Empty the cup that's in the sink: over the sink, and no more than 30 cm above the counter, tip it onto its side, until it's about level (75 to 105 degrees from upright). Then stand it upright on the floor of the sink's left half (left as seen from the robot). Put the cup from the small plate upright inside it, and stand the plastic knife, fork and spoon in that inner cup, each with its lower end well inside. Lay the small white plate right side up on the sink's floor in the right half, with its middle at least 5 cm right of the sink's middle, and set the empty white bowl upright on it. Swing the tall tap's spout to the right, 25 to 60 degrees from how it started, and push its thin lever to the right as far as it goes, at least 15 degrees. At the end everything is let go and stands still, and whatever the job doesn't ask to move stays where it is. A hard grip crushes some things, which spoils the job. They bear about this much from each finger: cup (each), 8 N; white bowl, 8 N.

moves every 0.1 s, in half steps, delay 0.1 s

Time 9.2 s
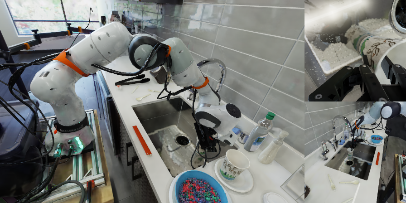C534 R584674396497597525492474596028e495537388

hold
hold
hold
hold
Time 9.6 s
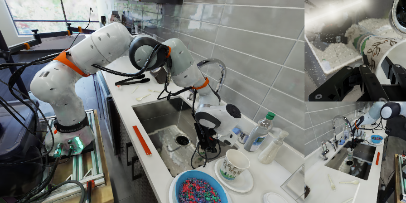C534 R585675396497597525492474596028e495538388

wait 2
R499500501500500500481
R499500501500500500481
R499500501500500500485
R499500501500500500494
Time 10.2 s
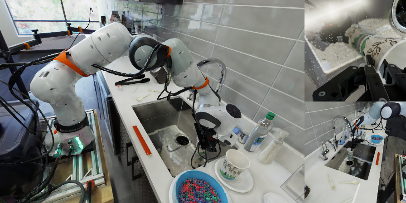C534 R585675396497597526492474596012e495538388

hold
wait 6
R499500499504500501500
R499500501510500501500
R497500503518500501500
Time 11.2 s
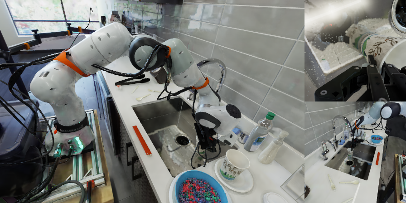C534 R585675397498596526492474596009e495538387

R497500506525500503500
R496498507528500506500
R499496510530498504500
R500490514527498504500
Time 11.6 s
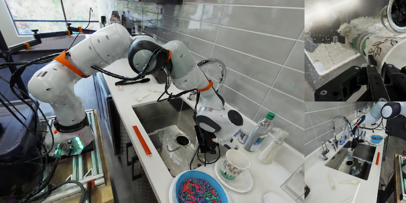C534 R584675397498593536492464593010e496538383

R503486517524498504500
R504472521521498504500
R506460523517498503500
R506450520511500503500
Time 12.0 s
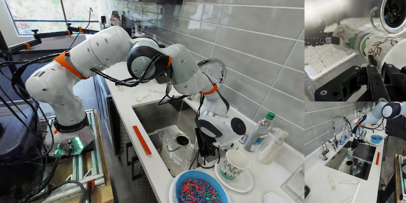C534 R584674398496589545492455589010e496540378

R503442514508500503500
R499434510506500503500
R496428507
R493438504
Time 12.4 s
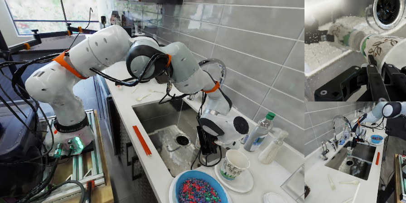C534 R585671399497588548492452587010e496539377

R486452503
R482466501503500506500
R479476501501502507500
R479478501501502507500
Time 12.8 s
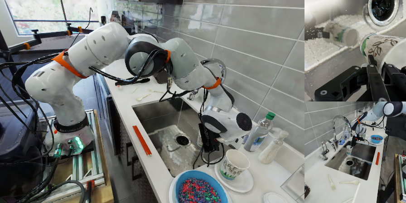C534 R587666400497587548491452587010e495536377

R479478501501502507500
R483478500
R489480500
R493488499
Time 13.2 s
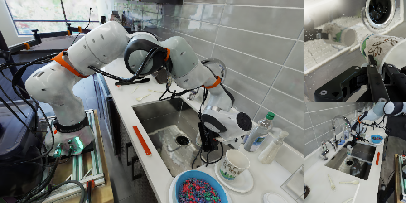C534 R585665400496587549491451587010e495535377

R496496499
hold
R500506497
R503506497
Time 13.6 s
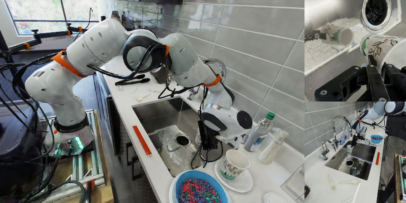C534 R584663400495587550493450586010e494533377

R506506497
R506504497
R506504497
R506504497
R504504499
R506504500
R506504500
R506504500
R506504500
R506504500
R503506500
R503506500
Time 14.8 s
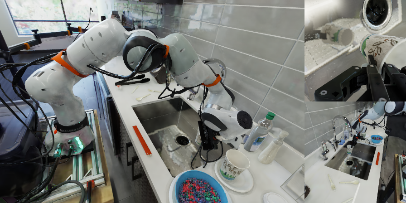C534 R584663400495587549493450587010e494533377

R500504500
hold
hold
hold
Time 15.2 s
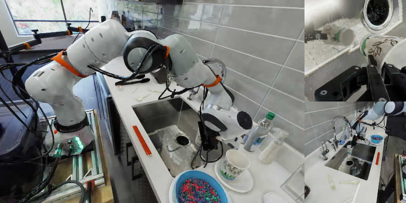C534 R584663400495587549493451587010e494534377

hold
R483482511510498501500
R465464521518496504500
R438436536534492509500
R416408549547490510500
R402390558557490509500
R394380560559490509500
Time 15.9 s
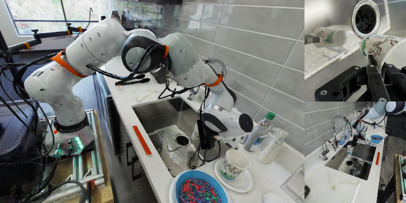C534 R580660403489582556494444582010e494532375

R388384563561490507500
R385390566561490507500
R391402566557492506500
R399412563555494504500
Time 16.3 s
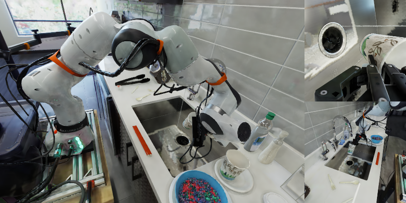C534 R564646411479562576495422562010e490526367

R419426552547496502500
R422428552547496502500
R422428552548496503500
R433434546542498500500
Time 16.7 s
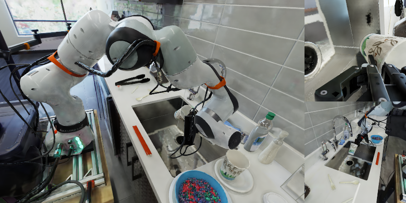C534 R552639418472544585498411546010e488524364

R432434548544500502500
R429432551548500503500
R439436544544500502500
R436436546545500503500
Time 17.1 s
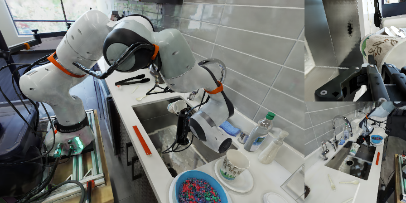C534 R542634423466528590501405530010e488524361

R435436548548502503500
R445442544545502503500
R442440546548502503500
R438438548549502504500
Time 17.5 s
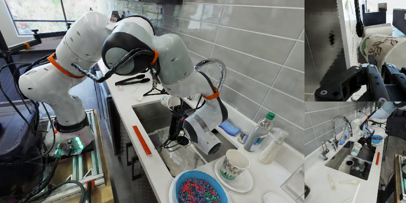C534 R532628429462511592505401514010e488525359

R449440542545504503500
R445438544547504504500
R442434546551504506500
R452438539547506504500
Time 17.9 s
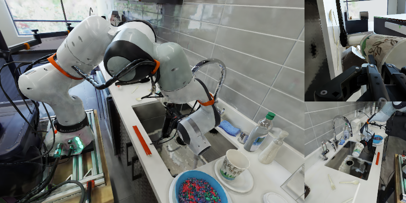C534 R522624434458494590510401498010e489529357

R449438542548506506500
R446436542548506506500
R463442534541508504500
R483452523530512502500
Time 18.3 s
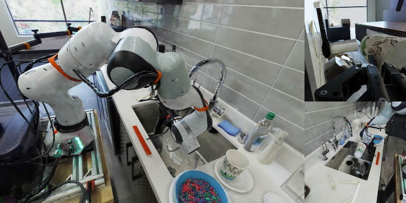C534 R513619439455476586516403481010e490533356

R500470511511514494500
R510482504499514487500
R510498501483512480500
R507512504469510474500
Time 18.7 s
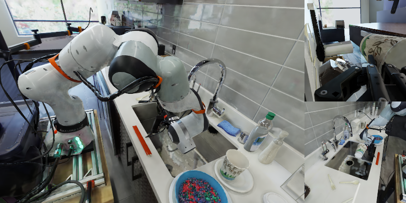C534 R511620441456474586516404479010e491534356

R500520503459508470500
R490524501453506467500
R483526503451502467500
R479528501451500467500
